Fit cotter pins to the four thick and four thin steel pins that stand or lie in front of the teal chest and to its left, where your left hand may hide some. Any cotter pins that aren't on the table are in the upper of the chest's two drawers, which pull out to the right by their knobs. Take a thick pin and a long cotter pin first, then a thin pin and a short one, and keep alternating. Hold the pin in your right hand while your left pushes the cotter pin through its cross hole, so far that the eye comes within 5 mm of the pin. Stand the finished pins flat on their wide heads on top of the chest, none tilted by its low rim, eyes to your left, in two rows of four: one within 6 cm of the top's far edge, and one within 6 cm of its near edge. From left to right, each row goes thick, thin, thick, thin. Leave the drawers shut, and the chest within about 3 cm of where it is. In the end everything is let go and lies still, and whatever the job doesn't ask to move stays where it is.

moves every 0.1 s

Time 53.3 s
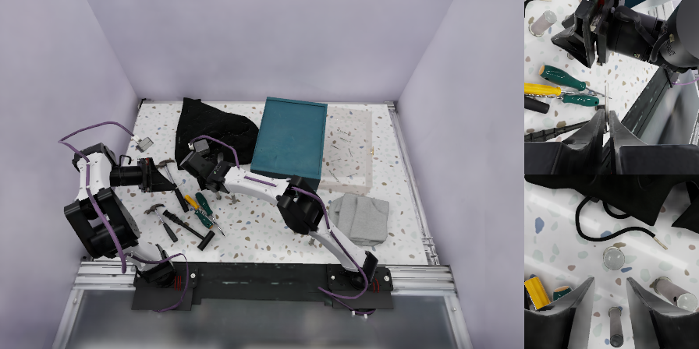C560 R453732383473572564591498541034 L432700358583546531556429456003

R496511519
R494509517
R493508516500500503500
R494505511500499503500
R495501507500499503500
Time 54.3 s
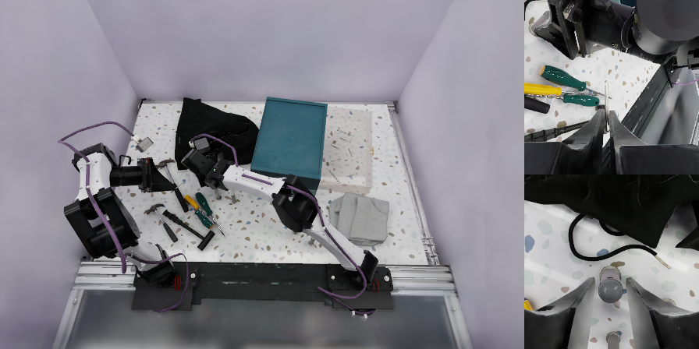C560 R451736388473571565592499540034 L432700358583546531556430456003

R500498502
R499498501500500501466
R498498500500500501466
R499498499500500501479
R499498499501500501481
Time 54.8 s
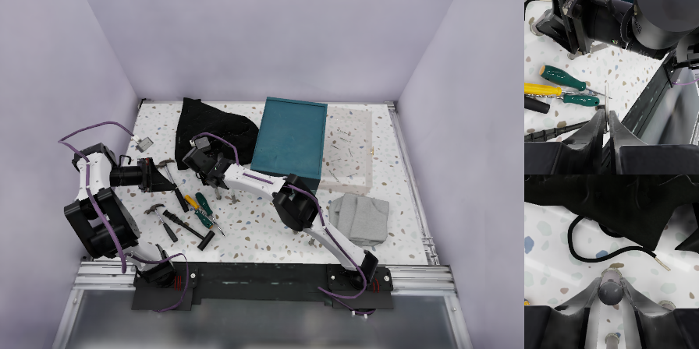C560 R451736389472571564591500541020 L432700358583546531556430456003

R499498500501500500481
R499498500501500500481
hold
R499498500
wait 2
R505485498499500501490
R510472496
R521455488499500499490
R532438480500501497490
R540433477503501497490
R541437478506501499490
R545450479508501498490
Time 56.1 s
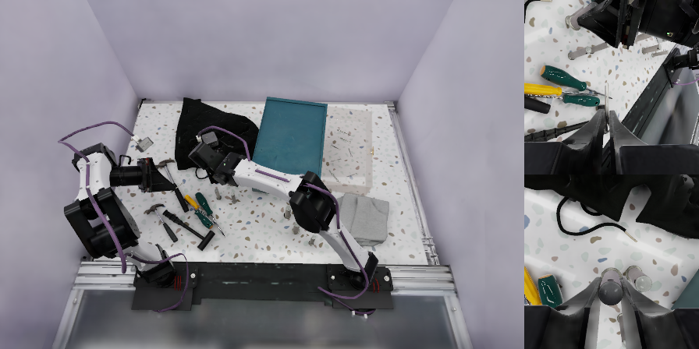C560 R463721382475572564592496540020 L432700358583546531556430456003

R532469486507501498490
R529480487507500500490
R530483486507500502490
R539484481508500502490
R528477488508500504490
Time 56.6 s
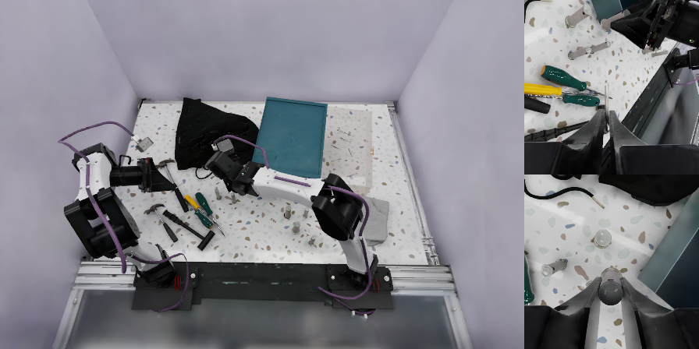C560 R478720375478572566591490541020 L432700358583546531556430456003

R518481487507500507490
R513493484504499508490
R519511474500499505490
R514509479499500504490
R505509481497500506490
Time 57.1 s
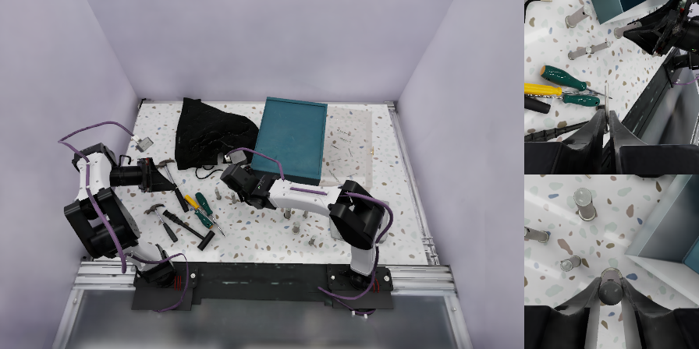C560 R486723367476570567590491542020 L432700358583546531556430456003

R497507484497500508490
R498510482496499508490
R499511481496499506490
R497506484496499507490
R495502487498500507490
